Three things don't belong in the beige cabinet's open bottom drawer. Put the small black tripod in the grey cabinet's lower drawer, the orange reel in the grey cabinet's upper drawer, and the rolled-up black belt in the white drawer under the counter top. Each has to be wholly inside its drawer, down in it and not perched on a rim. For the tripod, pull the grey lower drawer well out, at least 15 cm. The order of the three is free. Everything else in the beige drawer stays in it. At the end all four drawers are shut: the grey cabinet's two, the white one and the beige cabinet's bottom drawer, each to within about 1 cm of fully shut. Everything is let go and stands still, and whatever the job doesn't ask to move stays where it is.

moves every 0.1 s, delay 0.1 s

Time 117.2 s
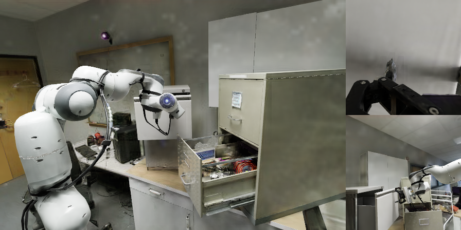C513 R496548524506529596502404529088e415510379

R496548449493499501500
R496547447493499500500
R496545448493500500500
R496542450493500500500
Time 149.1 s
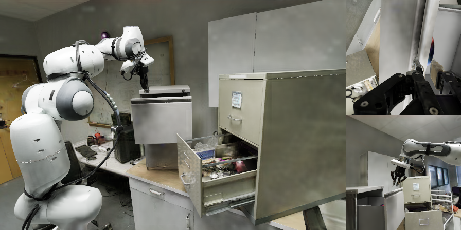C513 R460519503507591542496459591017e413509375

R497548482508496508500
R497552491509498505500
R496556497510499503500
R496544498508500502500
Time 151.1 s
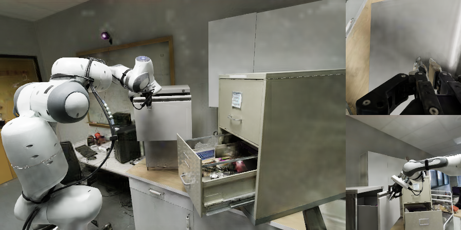C513 R461544519496579561496439579014e413509371

R504503569505501499500
R504503569505501499500
R503503567505501499500
R503503568505501499500
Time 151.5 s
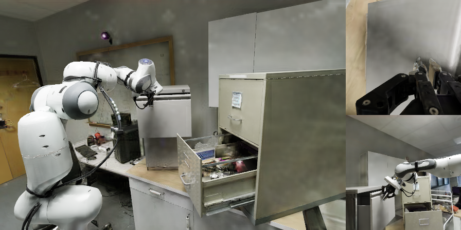C513 R462544534495577564496436577014e414511384

R503503565505501499500
R503502560505501499500
R503502551505501498500
R504502545504501498500
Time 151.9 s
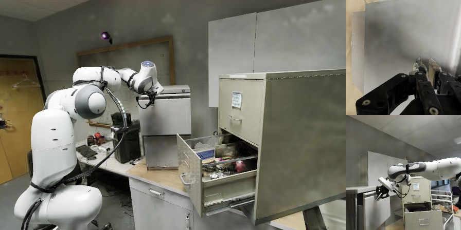C513 R462545547495575566496433574014e415515397

R504502539503502499500
R504501534503502499500
R504501530503502500500
R504501527
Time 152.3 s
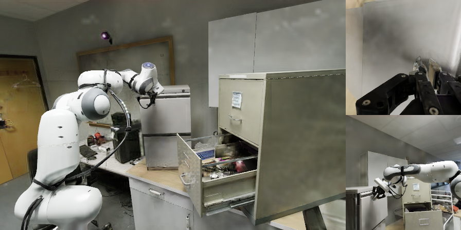C513 R462545555496573568495432573014e415519404

R503501524
R503501521
R503501520
R503501520
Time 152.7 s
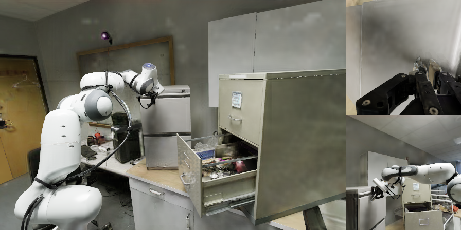C513 R462545559496573569495431572014e416521407

R503501518
R503501516
R503501514
R503501512
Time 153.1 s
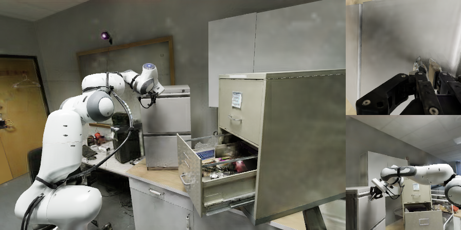C513 R463545561496573569495431572014e416522409

R503501511
R503501509
R503501508
R503501506
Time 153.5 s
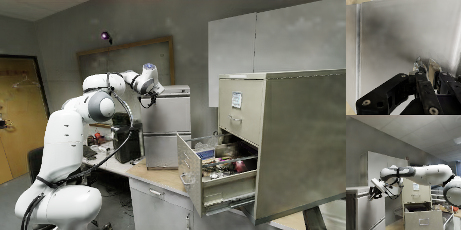C513 R463545562496572569496431572014e417523411

R503501504
R503501503
R503501503
R503501503
R502498493
R502496483
R504497468499501498500
R505499454497501496500
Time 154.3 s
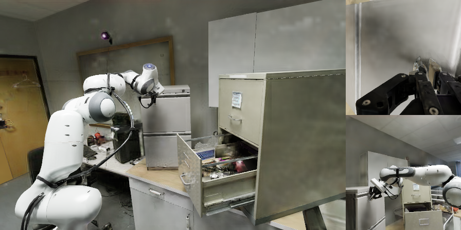C513 R463545563496572569497430572014e417523410

R504502448496501495500
R505509441494501493500
R505516438492501491500
R505522436491501490500
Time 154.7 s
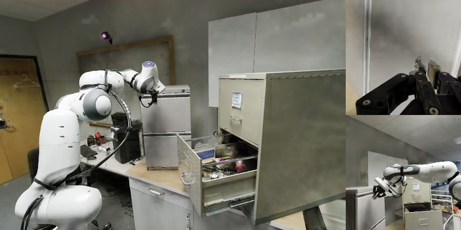C513 R467543554500574568495433574014e416519403

R502520446493501492500
R501521446493501493500
R503522444493501492500
R505524439492502491500
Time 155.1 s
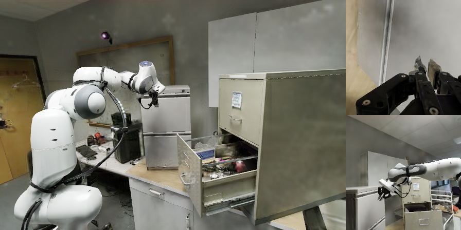C513 R470547542507578562490439578014e415514394

R502520448493501493500
R500520447493501492500
R501521446493501492500
R503523442492501490500
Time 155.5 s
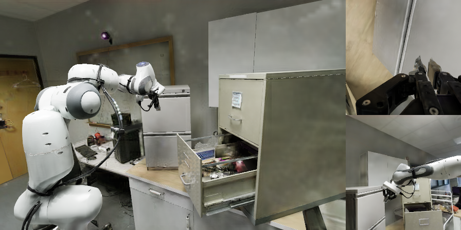C513 R474551531515581556488445583014e414512386

R499520451494500493500
R499520449494499493500
R500521447494499492500
R503523442493500490500
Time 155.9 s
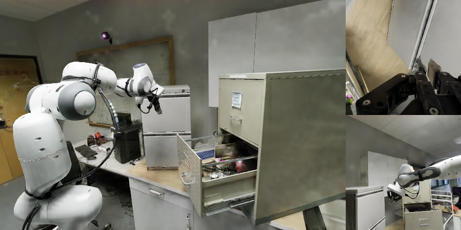C513 R477555520523584550485452587014e414510378

R501520451495500492500
R500521450495500492500
R501523449494499492500
R503525444493499491500
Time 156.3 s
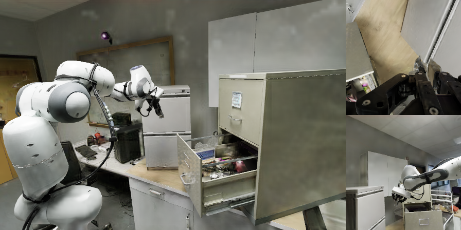C513 R480559509530585544484459590014e414509370

R500522453494499493500
R500523452494499493500
R500524451493498493500
R503528446492499492500
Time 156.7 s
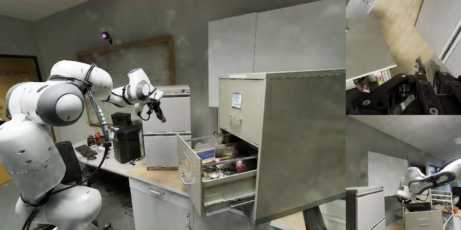C513 R484563498536585538482466592014e413509363

R500524454493498493500
R499525453493498494500
R500527452493498494500
R503531448492498493500
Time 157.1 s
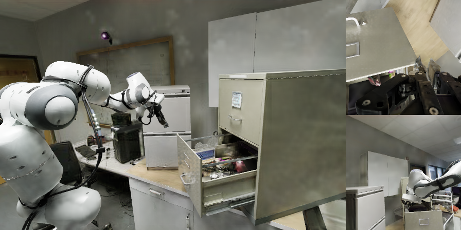C513 R488569488542585532481473594014e411509358

R500526456493498495500
R500528457493497495500
R500530458493497496500
R503535454492496495500
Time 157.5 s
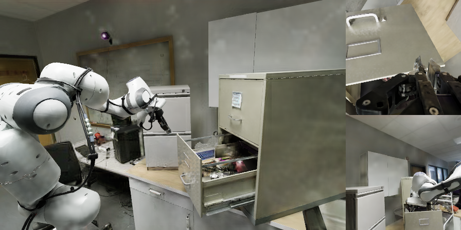C513 R492575478545585526481481596014e410509354

R500529462493496496500
R501531463493495497500
R503533463493494497500
R506537460492493498500
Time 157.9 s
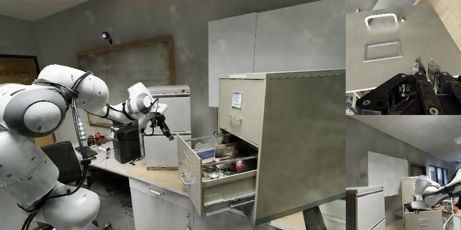C513 R495582469547586519482488598014e409510351

R503532466494493498500
R505532467494493498500
R507532467493492498500
R507532469493492498500
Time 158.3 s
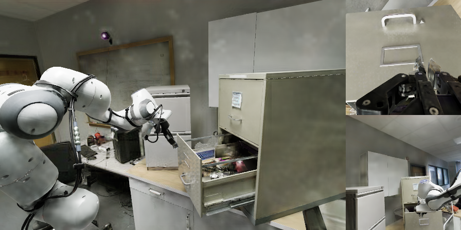C513 R500589460548587514481495598014e409510351

R511524479495493499500
R515517490497494499500
R517511498498494499500
R518509502498494499500
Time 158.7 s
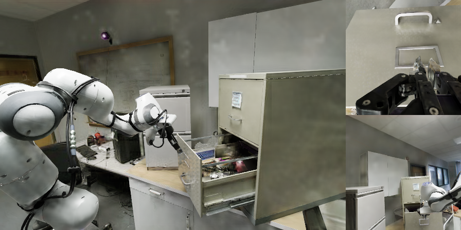C513 R507594454548587512479498598014e410510351

R516508504498495499500
R514508505498495499500
R511508506498495499500
R500500500500500500500
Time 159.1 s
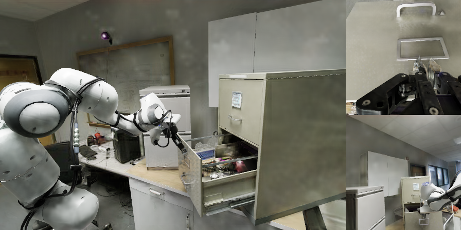C513 R511593455549586512479498598014e411509354

hold
R498500499
hold
hold
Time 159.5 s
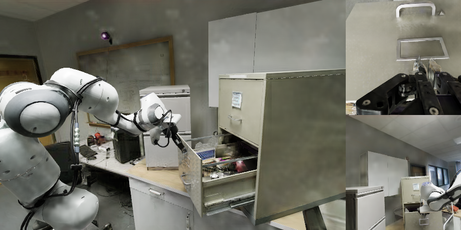C513 R511593455549587512480498598014e411509354

R503501500499498499500
R508502502499497499500
R513502503499496498500
R517503504498495498500
R521504506498494498500
R524505507498494498500
R528506508499494497500
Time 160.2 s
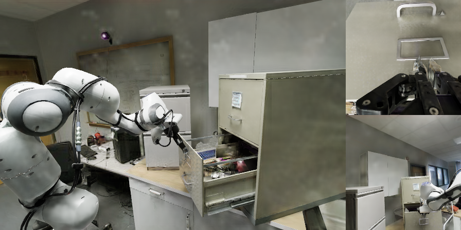C513 R513593455549587511479499598014e412509356

R531506509499494496500
R540506511500495494500
R549506514500495493500
R549506514500496493500
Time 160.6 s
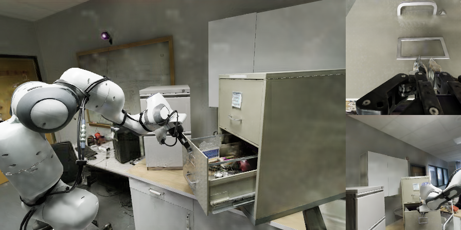C513 R519593457550586512477499597014e414509360

R554506516500496493500
R557506516500497492500
R558506517500497492500
R560506518500497491500
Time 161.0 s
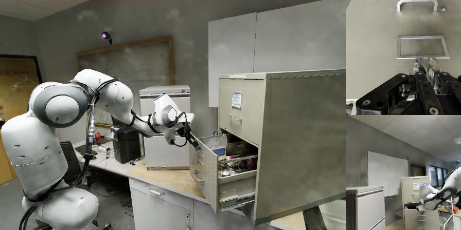C513 R532593460555583514477499597014e418510369

R561507518500496491500
R561507518500496491500
R561507518500497491500
R561507518500497491500
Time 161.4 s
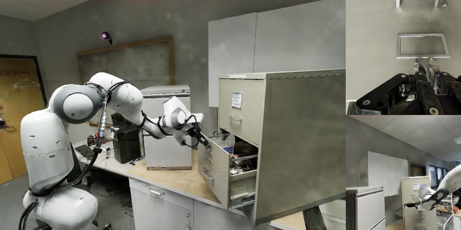C513 R546594464559579516476498597014e424512380

R560507518500497490500
R560507518499497490500
R560507518499497490500
R559507518499497491500
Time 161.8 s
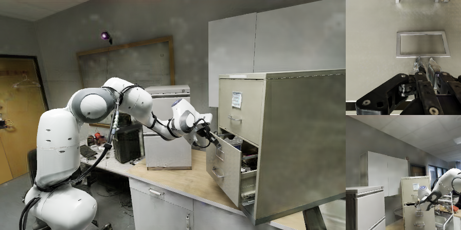C513 R561594468565574518476498597014e430516390

R557507517499498491500
R552506516499498492500
R546506514499498492500
R534506511499497494500
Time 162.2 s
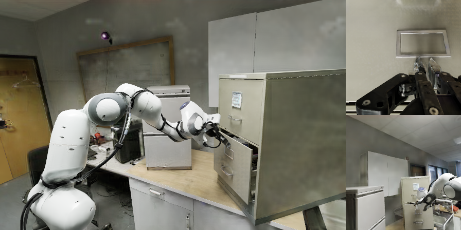C513 R574594472569570518476499597014e437522398

R527505509499497495500
R522504507499497497500
R519502506499497497500
R518501505498497498500
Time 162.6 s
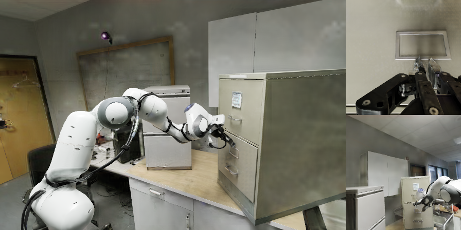C513 R581595474571568518476499597014e441527402

R517501505498497498500
R517501505498497498500
R500500500500500500500
hold
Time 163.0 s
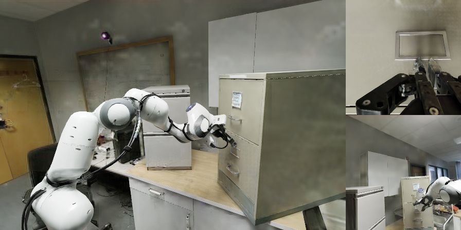C513 R583595474571568519476498597014e443527402

R499500500
R498500499
R497499499
R497499498
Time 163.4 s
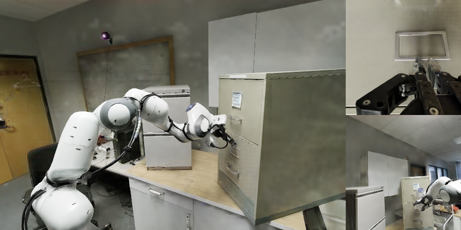C513 R582595474571568519477497597014e442527402

R496499498
R495499497
R494498497
R493498497
R492498496
R492498496
R483497494
R475497491498498498500
R462492488497497497507
R450488484497496498507
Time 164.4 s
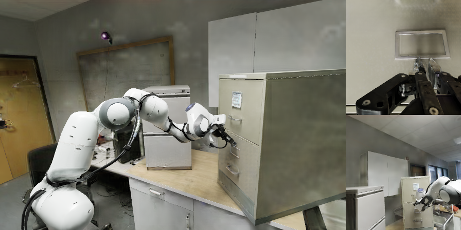C513 R582595474572567518477498597014e441527402

R444478482497496500524
R442470480498496502518
R442466478499497504535
R443465476499498505525
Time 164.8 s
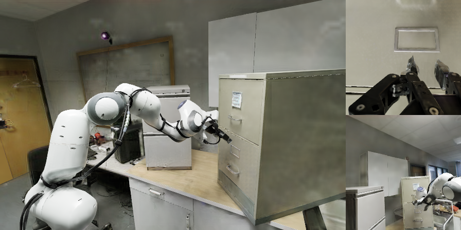C513 R573587473574565518475501597037e434521398

R443466477498498505535
R444468478498498505525
R449475480498498505527
R454481481498498505518
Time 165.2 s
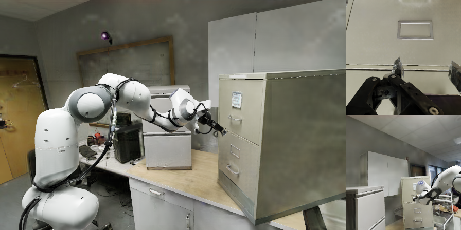C513 R563573470573566518476501597074e427514388

R463493484498497504509
R471503488498497503500
R477510491498497503500
R480513492498498502500
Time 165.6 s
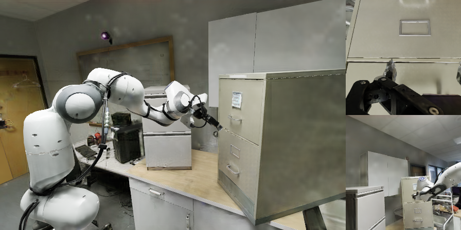C513 R558567468572567518476500597088e424512380

R481512493498498502500
R482510494498498502500
R483508494499498502500
R488506494
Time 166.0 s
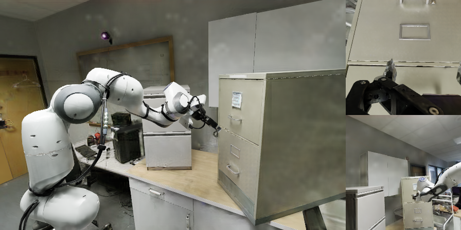C513 R555569467571568518475501597088e423511379

R493504495
R498503496
R501501499
R502500501
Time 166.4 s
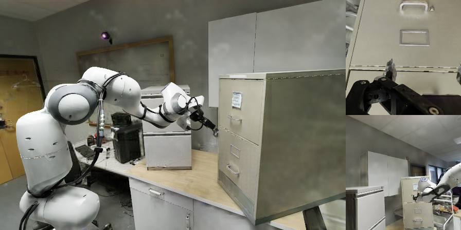C513 R552570466570569519474501596088e422511375

R503500502
R503499502
R503499502
R503499502
R503499502
R503499502
R503499501
R503499501
R503500501
R503500501
R502500501
hold
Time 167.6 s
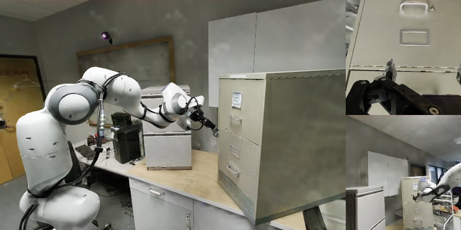C513 R552570466570569518474501596088e422511376

hold
hold
hold
hold
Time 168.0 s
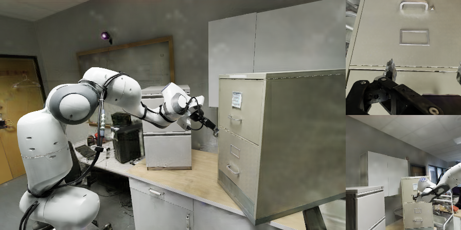C513 R553570466570569518474501597088e422511376

done
